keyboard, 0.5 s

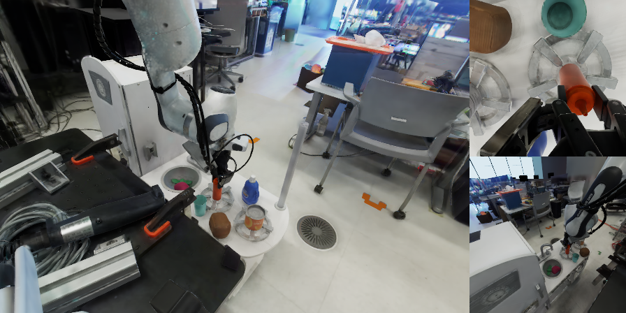R -10 574 592, 0 100 0, -61 0 80, 33. Camera 668, 5 61 79, 100 -9 0

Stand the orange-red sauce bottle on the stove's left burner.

> r14 z54
